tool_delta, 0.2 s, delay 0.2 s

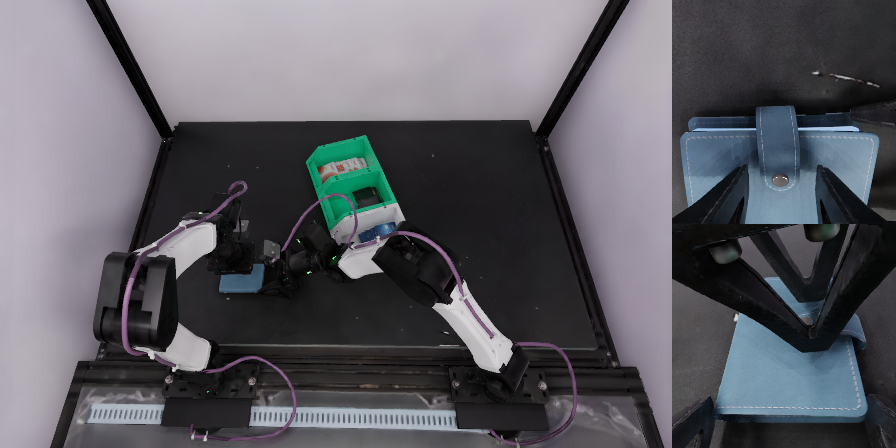R -196 952 420, -89 44 -10, -5 12 99, 75. L -251 930 432, 6 99 11, 100 -6 -1, 33. Camera 970, -2 86 51, 100 2 0

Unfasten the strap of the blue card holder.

R496498500502499502488 L501500503500500500499
